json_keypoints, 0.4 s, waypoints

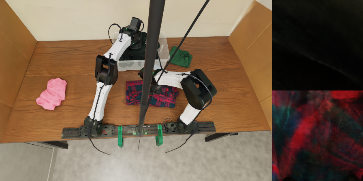R 239 -96 35, 16 -9 -98, 3 -100 9, 45. L 564 -18 163, 57 -27 -77, 79 -9 61, 41. Camera -190 38 893, 46 -3 -89, -4 -100 1
{"right": {"points": [218.9, -85.7, 152.8, 237.7, -64.1, 31.8, 239.6, -128.5, 37.9]}, "left": {"points": [495.4, 14.9, 256.3, 587.7, -20.5, 181.8, 540.0, -15.2, 144.8]}}

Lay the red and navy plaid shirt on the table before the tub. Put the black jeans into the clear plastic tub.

{"right": {"points": [232.9, -47.3, 167.9, 261.8, -36.6, 51.5, 261.8, -56.6, 51.3]}, "left": {"points": [514.5, 22.2, 240.4, 594.4, -11.9, 156.9, 579.1, -10.4, 144.1]}}
